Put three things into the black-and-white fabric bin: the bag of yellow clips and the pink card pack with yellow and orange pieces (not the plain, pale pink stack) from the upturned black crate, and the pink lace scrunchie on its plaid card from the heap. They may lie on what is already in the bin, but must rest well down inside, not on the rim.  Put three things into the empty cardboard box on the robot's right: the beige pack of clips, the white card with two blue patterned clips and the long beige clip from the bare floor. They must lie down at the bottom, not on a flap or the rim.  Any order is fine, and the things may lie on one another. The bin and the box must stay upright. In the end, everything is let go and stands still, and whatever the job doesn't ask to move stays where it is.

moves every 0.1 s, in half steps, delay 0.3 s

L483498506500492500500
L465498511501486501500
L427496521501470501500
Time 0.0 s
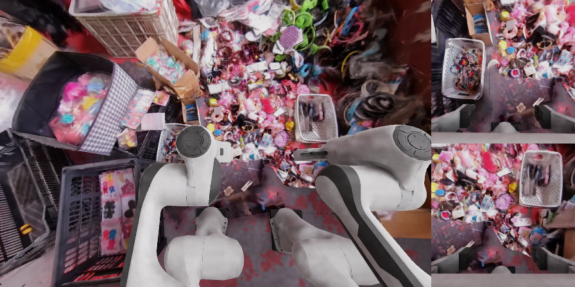C579 R591635264502600500600498503079e591550149 L486635265499600498600501499079e486550150

L393496530503456503500
L364496541504444504500
L347498547504438504500
L341502549503434506500
L341506552503434506500
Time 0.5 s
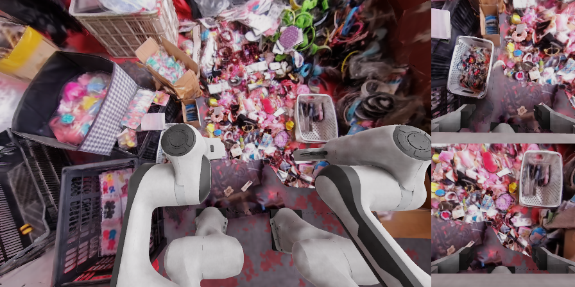C579 R591635264502600500600498503079e591550149 L474634267499600500599501516078e488549153

L341510552502434507500
L341512552502434507500
L340514551500432506500
L338514549500432506500
L337516548502432507500
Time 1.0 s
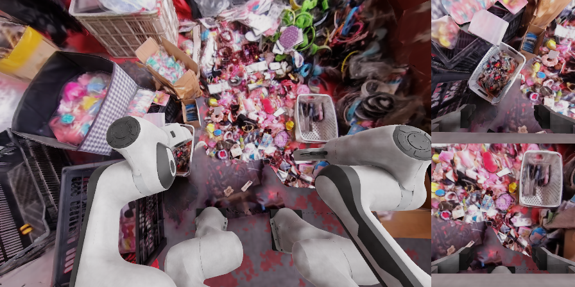C579 R591635264502600500600498503079e591550149 L448633273497600503586501551078e488546164

L334520548502434507500
L337522545502434507500
L338524544500436506500
L355524541501442504500
L373522539501448504500
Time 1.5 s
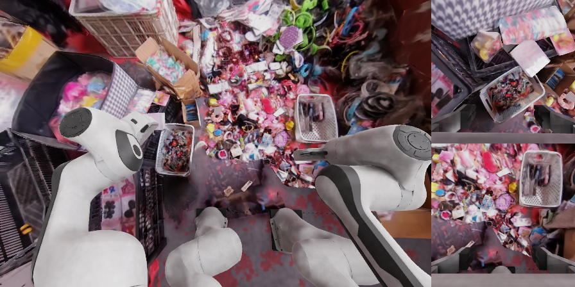C579 R591635264502600500600498503079e591550149 L417634280494600504554500584078e482544182

L406520534503462503500
L433516529501470501500
L461512523503482500500
L479508516503488500500
L489506512504492499500
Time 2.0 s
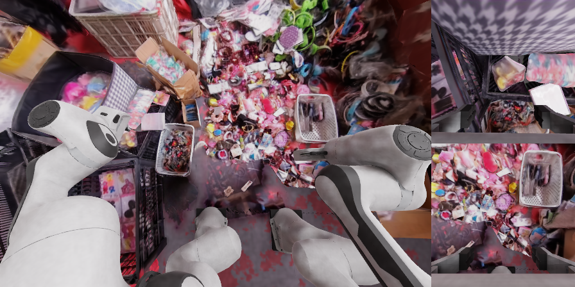C579 R591635264502600500600498503079e591550149 L396636284490599502528501596078e474545195

L493506507504494499500
L494506506503494497500
L494506506
L494506506
L494504506
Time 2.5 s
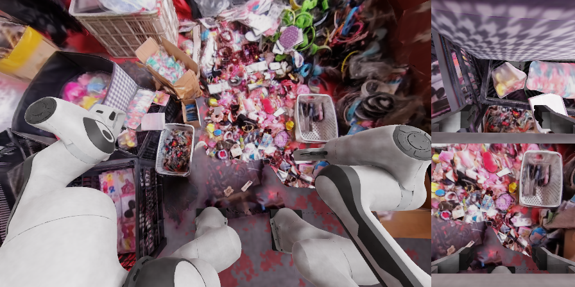C579 R591635264502600500600498503079e591550149 L394637285490599502525501597078e472546199

L496504504
hold
hold
hold
hold
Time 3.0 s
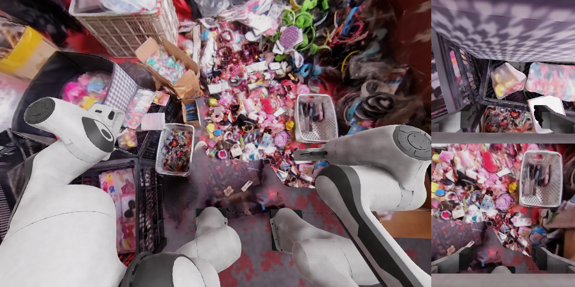C579 R591635264502600500600498503079e591550149 L393637286491600502523500597078e472547200

hold
R497502497500496500500 L487508502503502506500
R493506496500490500500 L476520505504504510500
R489512492500480500500 L449544509510506518500
R481518488500472500500 L429566513512510525500
R477526481500462500500 L418578513512512528500
R471534475499456501500 L417582511509514531500
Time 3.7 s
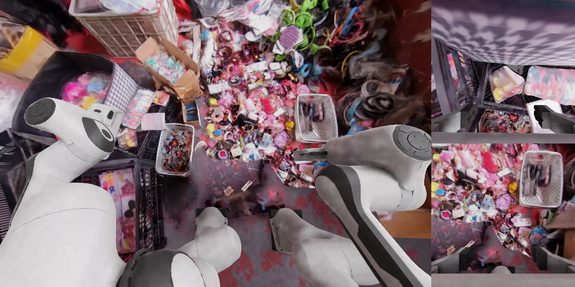C579 R590635264502600500600498506079e592550149 L389638288487599506522497597078e470548202

R468540469499448501500 L434574508506514525500
R468542467500442500500 L452564506503514520500
R467542465500440500500 L472556503500512514500
R467542465500438500500 L483550500497512509500
R468542467500438500500 L492544500497510506500
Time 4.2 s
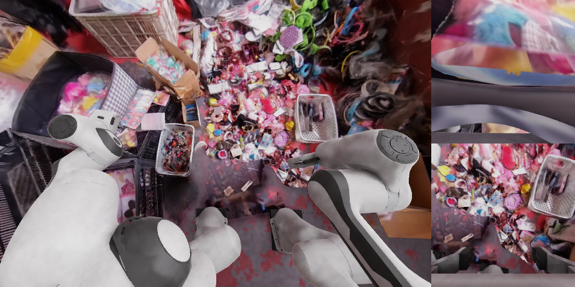C579 R584639262501600500595499532079e594550148 L375652291472595515525492596078e464552210

R470542465501438499500 L493540499496510504500
R470542465501438499500 L497526500497508503500
R470544465500438500500 L500516500497508503500
R468542467500438500500 L506506500499512501500
R468542467500438500500 L510500501499516501500
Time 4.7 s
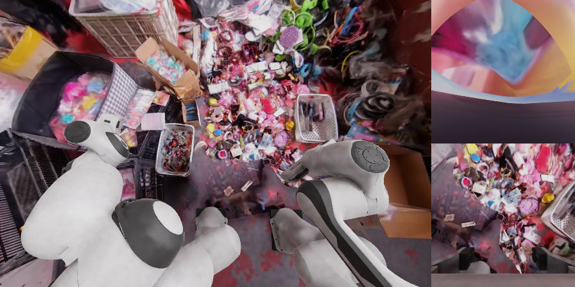C579 R578646257501600499577499564079e599551148 L372660291469594516527493596078e461555215

R468542467500438500462 L514500500499518501500
R468544467499438499462 L518500501499520501500
R468544467499438499477 L524500501500520500500
R468544469499436499500 L525500500501520501500
R468546469499436499510 L528498497501520501500
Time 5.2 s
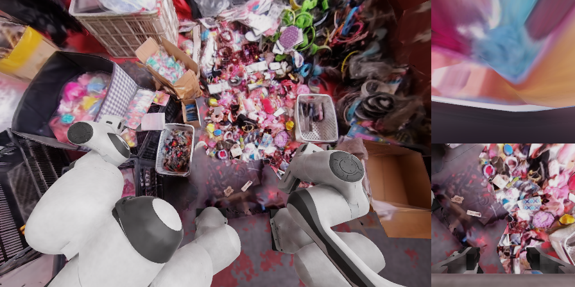C579 R571652252501600499548500588042e604551149 L372661291469594517531493595078e460555216

R468546469499438499500 L528498494500520500500
R467548471497438500500 L530496492501520499500
R468548472497438500500 L530494492501520499500
R468550472496438499500 L531492491501520499500
R468550472497438497500 L534490491500520500500
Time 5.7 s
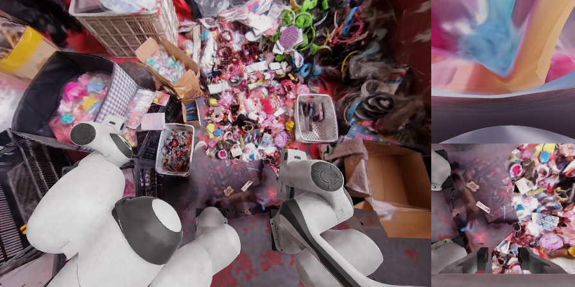C579 R564658247502600500511500599040e608550152 L374662292470593519538493592078e460555216

R468550472497438497500 L534490491501520501500
R468552472497438497500 L534490491501520501500
R470552474496438499500 L534492491501522501500
R468554472496438499500e574502625 L534492491500522500500
R468554472496438501500e553502618 L534492491500520500500
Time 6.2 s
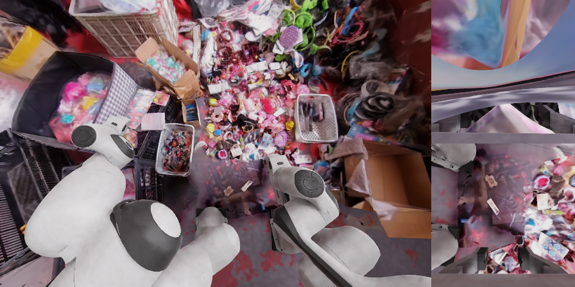C579 R557665243502600500474500596040e612549161 L376662293471593522545493589078e460555214

R467552471497440500500 L534492491500520500500
R463558470497450500500 L530492492500516500500
R461564468497458497500 L527492492500514500500
R460576467499472496500 L522478491500500500500
R460584467500482494500 L521464493500490500500
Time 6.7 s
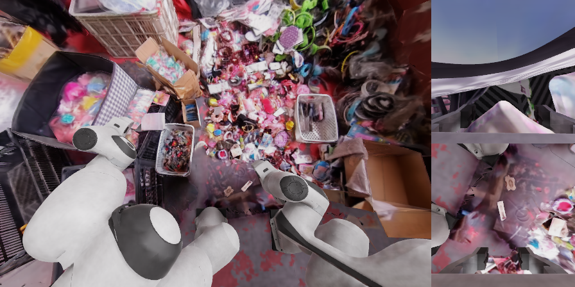C579 R552672239501600500443501582040e620549177 L378662293473593525551492585078e461554213

R467584471498490493500 L528448485496470493500
R473582474498496493500 L539438477486454486500
R480572481500500492500 L548440471478448479500
R483562489500500492500 L549442469474446475500
R489548497501500493500 L541456472478456479500
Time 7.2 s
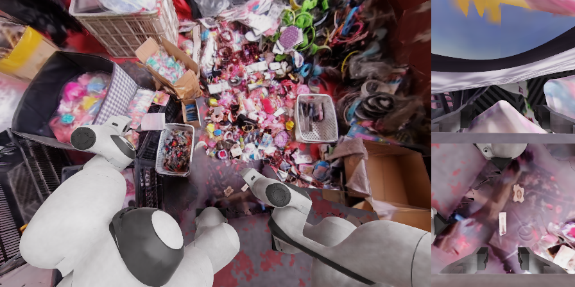C579 R542684232499600499431500572040e604545190 L380658292473594522541491591078e463553211

R492536503501500493500 L531468474480468483500
R499524507503498494500 L519482477484482490500
R502516507 L512490481487490496500
R504512507 L511492486490496499500
R503510506 L511494488492500500500
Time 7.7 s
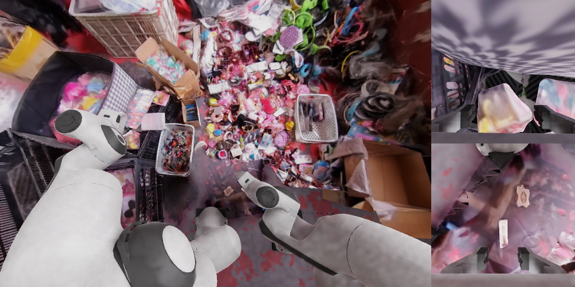C579 R539691229501600498431502573040e588545196 L386651289482598507514496599078e467550208

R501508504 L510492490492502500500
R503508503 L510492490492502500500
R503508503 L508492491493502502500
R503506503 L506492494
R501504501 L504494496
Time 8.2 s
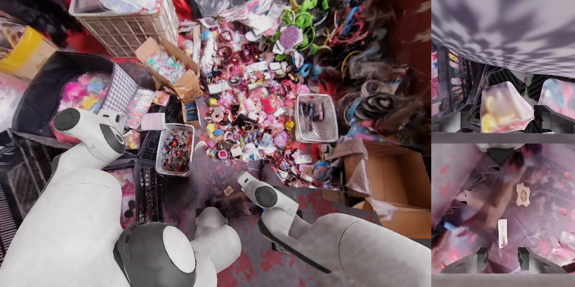C579 R539692229502600499431502572040e586545196 L386651288483598504512498599078e467550207

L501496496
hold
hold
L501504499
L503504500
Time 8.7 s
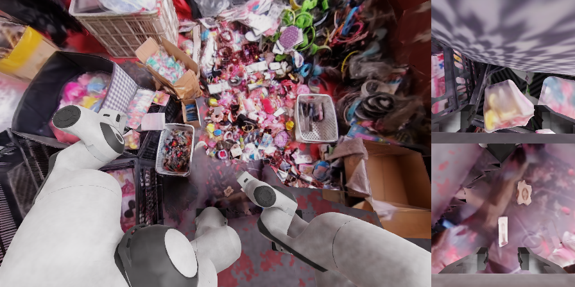C579 R540693230503600499431503572040e584545196 L387650288482598502513500599078e468550207

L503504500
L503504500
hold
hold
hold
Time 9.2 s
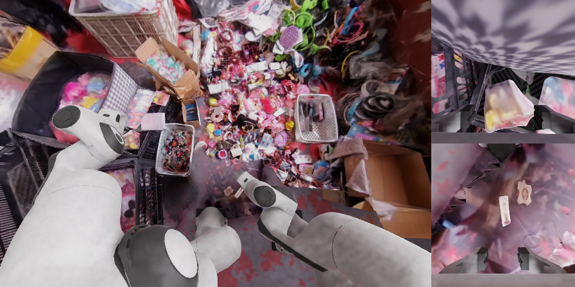C579 R540693230503600499431503572040e583545196 L387650287482598502513500599078e468550207

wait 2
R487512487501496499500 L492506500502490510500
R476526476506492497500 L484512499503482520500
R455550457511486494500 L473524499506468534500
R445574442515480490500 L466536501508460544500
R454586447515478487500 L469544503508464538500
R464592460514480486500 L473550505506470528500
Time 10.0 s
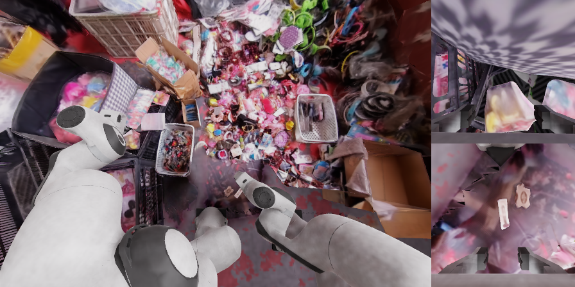C579 R537693228501600500430501571040e580546195 L386651287477597500507502600078e468550207

R480582483510488487500 L476550507506482514500
R489570497507498490500 L477546506504490504500
R494554506503502494500 L479536505504496501500
R497542509 L480530506
R499530507 L482524505
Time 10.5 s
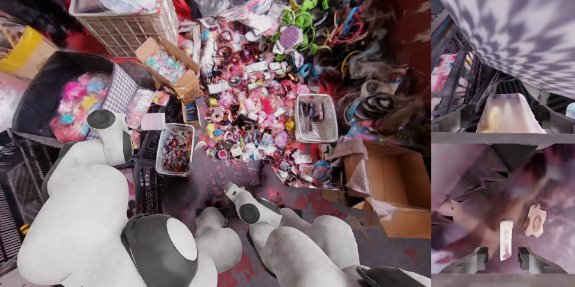C579 R529704219505600508421499562040e557552192 L383657286459591496489499599078e467551210

R499524504 L482520505
R499520501 L483518503
R499518499 L483518503
R499516499 L483516503
R497514497 L483516503
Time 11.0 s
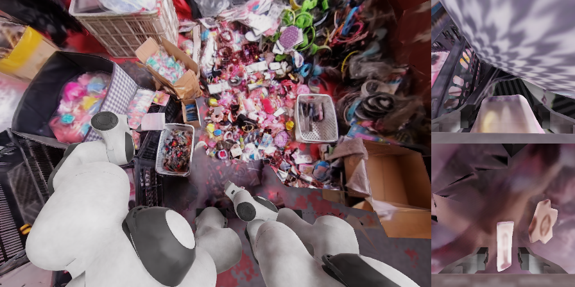C579 R529709220507599509421500562040e549556193 L382660286459591496488499599078e466552213

R497514497500504500495 L483514503503498500495
R497512497500504500495 L483514503503498500495
R499512496500504500495 L486512503501498499495
R500512497499502499495 L489510503501498499495
R499508499499502499495 L492508503501498499495
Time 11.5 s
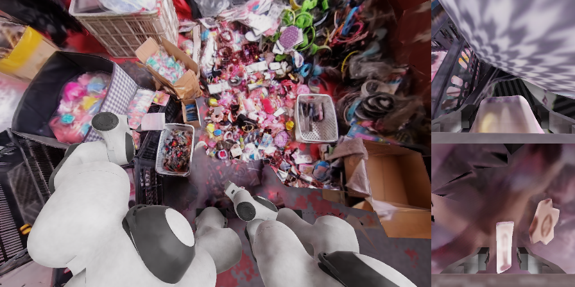C579 R529710220506599509421499562030e547557194 L381661286459591497488498599071e466553213

R499504501500502500495 L494506503501498499495
R501504499499500499495 L497504503501500499495
R501504499500500497495 L499504504501500499495
R501502499500500497495 L500504503500502500495
R501502499500500497495 L501502504499502499509
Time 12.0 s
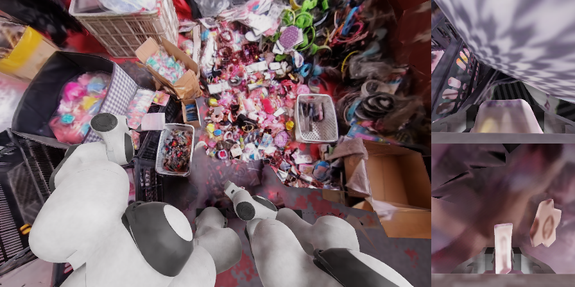C579 R529711220506599509422499563022e546558194 L380662286459591497487497599066e465553214

R501502499500500497495 L501502504
R503488500500500497509 L506486506
R504472501 L510470507
R511450508 L519448510499508499500
R519428512 L527426512497514500500
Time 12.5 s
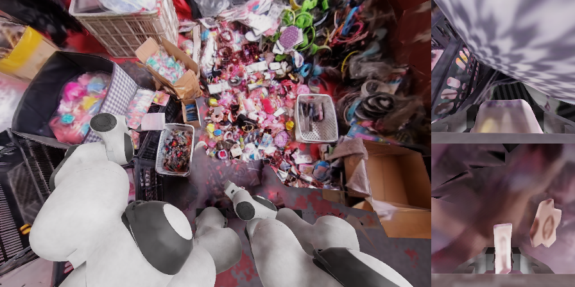C579 R529711220506599509422500563021e547558193 L379662286459591497486497599065e465553214

R523412514 L537406514497520500500
R530404507494498506500 L548392510496524499500
R531418491490496507500 L548400502496522499500
R531436480487498507500e652448530 L545414496496518496500
R526458467486500506500e624462536 L538440489496512496500
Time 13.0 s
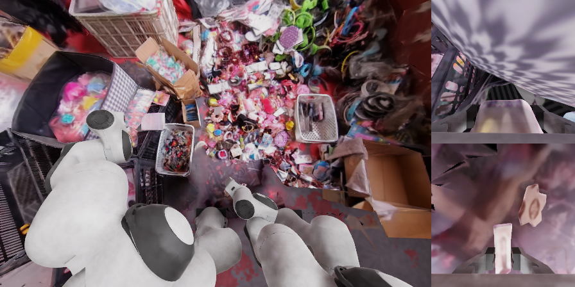C579 R531704226510599513423499564021e552554189 L380657290458591500491496600065e466552213

R522476460485500505500e597474541 L534460485494508494500
R518492453483502503500e573482540 L531474482493506496500
R515504450482502502500 L531478482493504496500
R513510452483502500500 L531478482494504497500
R513512455486500500500 L529478484496504496500
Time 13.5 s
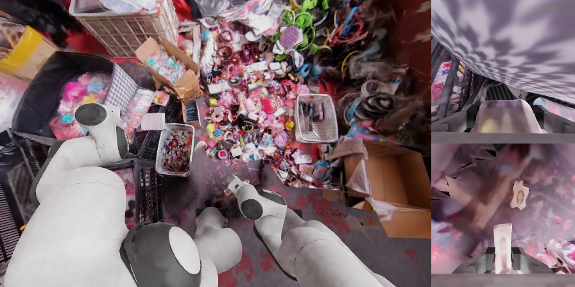C579 R533694231507598516422496562021e567547187 L382647292458591504499495600065e469550208

R513512457486500500500 L525476485
R513512457486500500500 L518478487
R511510463487500502500 L511484491
R505506474490500502500 L504494496
R501502487494500500500
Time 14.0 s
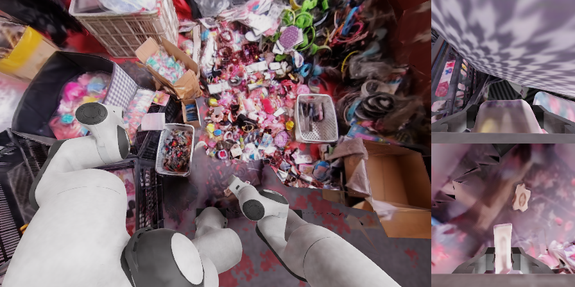C579 R534694229507599514422497562021e571546189 L385646290459591502501498600065e470549206

L497506503
R497500503 L496506504
R497498506 L494504506
R497498509 L494504506
R499498510 L494504506
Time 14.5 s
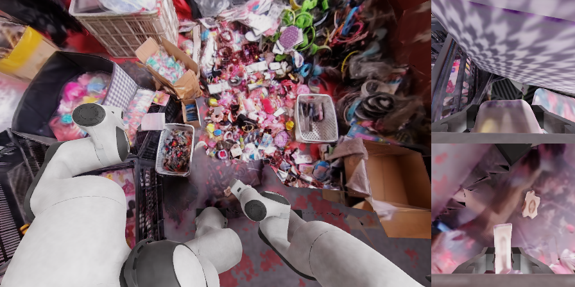C579 R535695224507600507422501563021e574546192 L387644289460592503501497600065e471548203

R499498510 L494504506
R500498508 L494504506
R502500507 L494502506
R501500504 L494500506
L494498506
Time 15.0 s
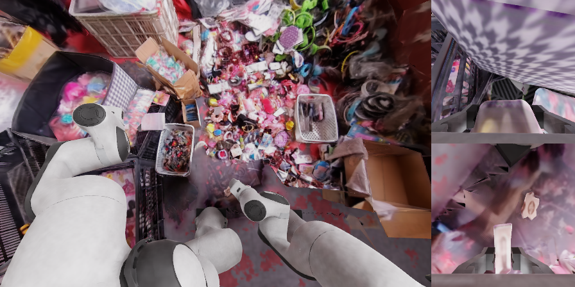C579 R534695224507599508422500562021e574546192 L387644289460592502501498600065e471548203

L496498504
L497498503
hold
hold
hold
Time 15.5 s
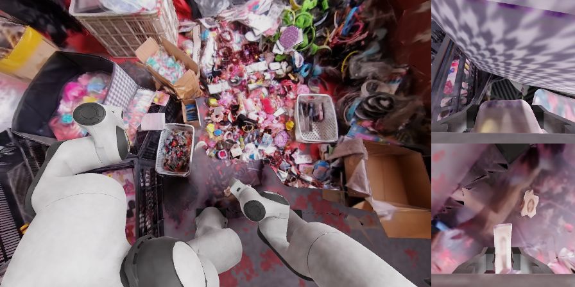C579 R535695225508599509422500562021e573546191 L386644289460591502501498600065e471548204

R500500500499502501500e503500503
R503500503e504500507
R504502504497508500500e509500511
R510502507496512501500e512500517
R513502510494518500500e517500522
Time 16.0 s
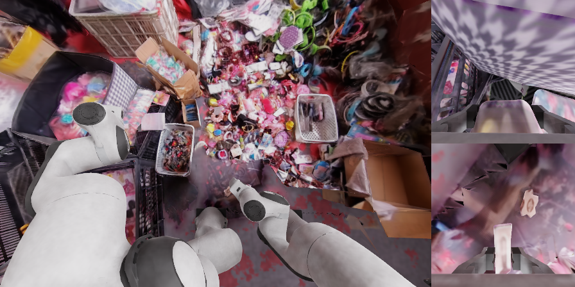C579 R535695225508599509423500563021e573546191 L386644290460591502501498600065e471548204

R514502511492524500500e525500529
R514500511489530500500e533500535
R513498513487536502500e542498540
R513496515486540503500e550498543
R513492518486544503500e559498543
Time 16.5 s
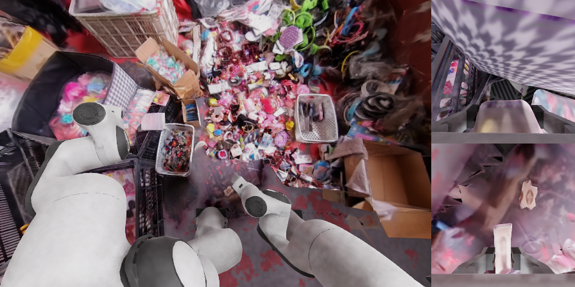C579 R538695228510599507430502571021e574546193 L386644290460591503501497600065e471548204

R514488520485546505500e566498541
R516484524486550506500e576498537
R517478528485554507500e584498531
R519472532486556509500e589500522
R518466536486558509500e595500514
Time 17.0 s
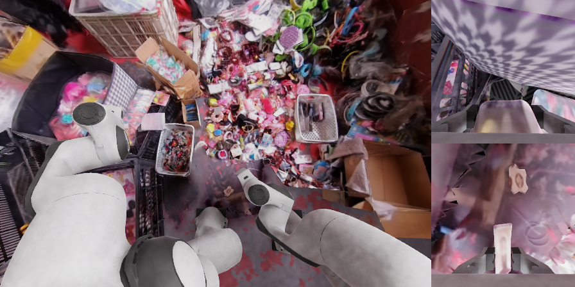C579 R542695232511599499448506585021e580546198 L386644290459591503501497600065e471548204

R522460541487560510495e598500503
R526454545490562510495e599500490
R531446549492564511495e599500476
R500500500500500500495
R500500500500500500495
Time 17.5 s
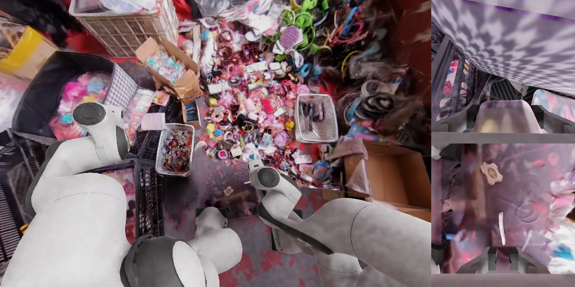C579 R548691239507599490481512598011e590546200 L386644290460591503501497600065e471548204

R494510489500494497500
R501508496
R501506499
hold
Re503502506
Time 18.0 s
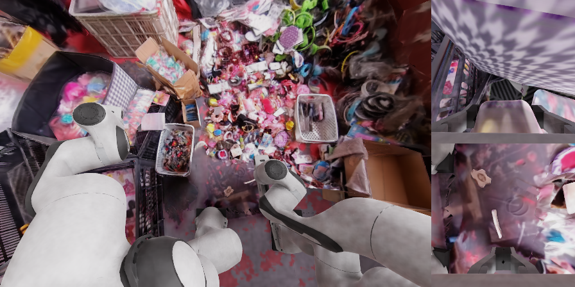C579 R550688242505599487493513599000e595545199 L386644290460591503501497600065e471548204

Re503502506
R493516493506492500534
R487526487510484498534
R480552472517470494523
R474574461522458491500
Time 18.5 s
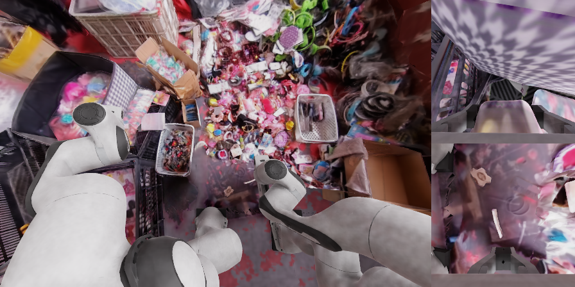C579 R550689242504599487493514599006e593545199 L386644290460591503501497600065e471548204

R481584465525452488500e270538467
R491590472529450484500e282554484
R504592482521460484500e321564519
R513594490513470487500e360568556
R514582497506482491500e401562574
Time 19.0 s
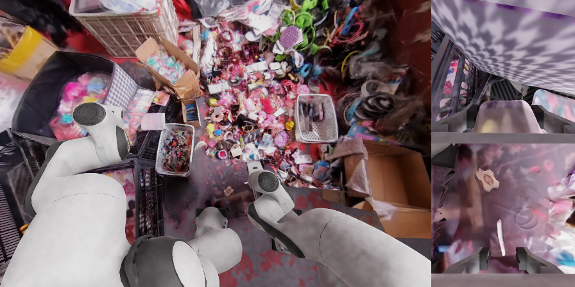C579 R543697236504600498477503597035e573548198 L386644290460591503501497600065e471548204

R510568507501490496500e432554576
R503548514499494499500
R499534518
R495518517
R493510516
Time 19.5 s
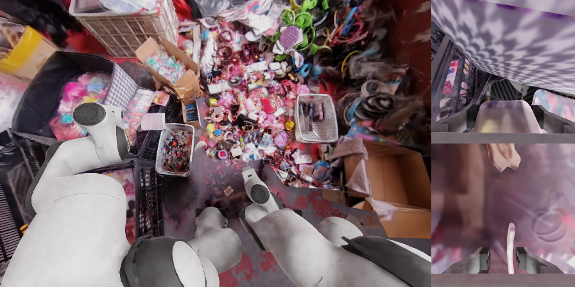C579 R545709233510599504466500594035e554555202 L386644290460591503501497600065e471548204

R493504513501496501495
R493504513501496501495
R495504511501496501495
R496504510501498501495
R497502511501498501495
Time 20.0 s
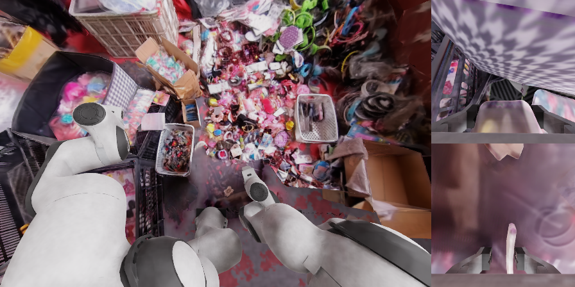C579 R545711234510599504466500594026e552558206 L386644290460591503501497600065e471548204

R497502509500498500495
R499502507500500500495
R500502508500500500495
R500502508500502500495
R499502507500502500508
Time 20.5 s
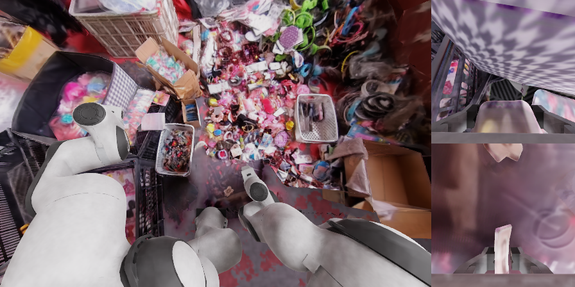C579 R545711234510599504464499593018e552558206 L386644290460591503501497600065e471548204

R499502507
R500482511
R502462513
R503434528
R499410535
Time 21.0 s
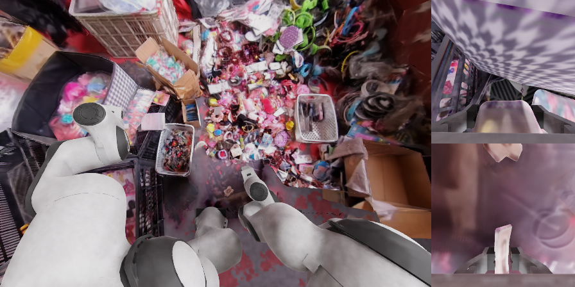C579 R545711235510599505464499593018e552557204 L386644290460591503501497600065e471548204

R493408527496500504500
R492416517492498506500e596442432
R491440497489500506500e584454456
R494464477489502506500e567468476
R495484465487504504500
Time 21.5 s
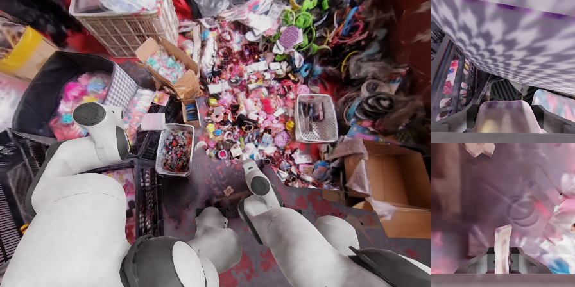C579 R546701246512599510463495593018e555554196 L386644290460591503501497600065e471548204

R496496458489504503500
R501502456487504502500
R501504456489504500500
R501504456489504500500
R499502463492504503500
